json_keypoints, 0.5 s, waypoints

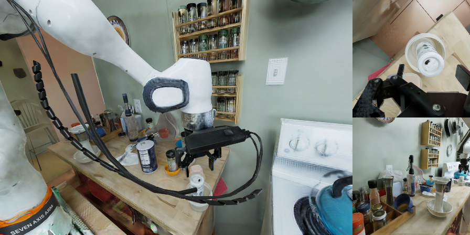R 341 -391 150, 0 -1 -100, -73 69 0, 80. Camera 8 -547 482, 77 53 -35, 54 -84 -9
{"arm": {"points": [341.2, -389.8, 269.6, 377.8, -425.0, 149.8, 304.7, -356.3, 149.3]}}

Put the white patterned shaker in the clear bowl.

{"arm": {"points": [337.5, -385.4, 273.9, 374.2, -420.0, 154.2, 301.7, -351.6, 153.7]}}
